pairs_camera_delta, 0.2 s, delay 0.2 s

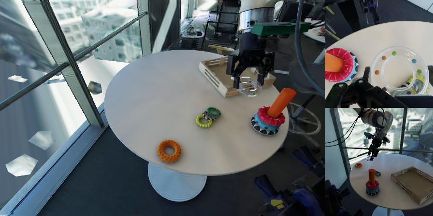R 284 -71 518, 8 95 31, -98 12 -13, 84. Camera 537, 0 -69 -72

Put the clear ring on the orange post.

position x=+126 y=-4 z=-11 rotation rx=-5.6 ry=+3.5 rz=+2.3 grip=-40
